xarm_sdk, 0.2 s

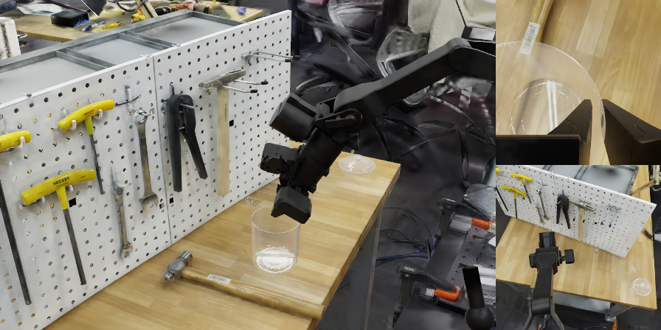R 450 192 136, 46 19 -87, 40 -92 1, 4. Camera 13 972 731, 47 -73 -49, -84 -54 0
arm.set_servo_cartesian([450.1, 192.4, 135.7, 179.5, -29.8, 23.6])
arm.set_gripper_position(39)

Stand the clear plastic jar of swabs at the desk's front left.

arm.set_servo_cartesian([434.8, 258.0, 137.0, 179.6, -30.2, 31.0])
arm.set_gripper_position(3)
